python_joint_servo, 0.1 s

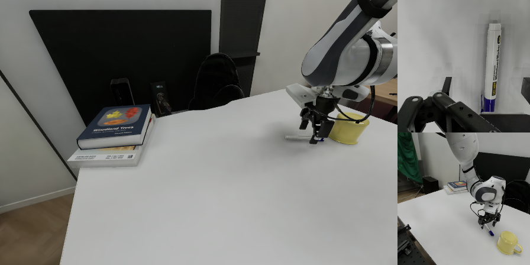R joints 13 41 -21 -118 31 154 90, 561 -101 23, 0 -1 -100, 86 -52 0, 85. Camera 298 447 377, 75 -33 -58, -42 -91 -2
arm.servo_j([0.232, 0.716, -0.364, -2.061, 0.544, 2.683, 1.576])
arm.gripper.move(0.085)

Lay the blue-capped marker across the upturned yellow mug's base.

arm.servo_j([0.214, 0.745, -0.354, -2.021, 0.544, 2.667, 1.567])
arm.gripper.move(0.045)
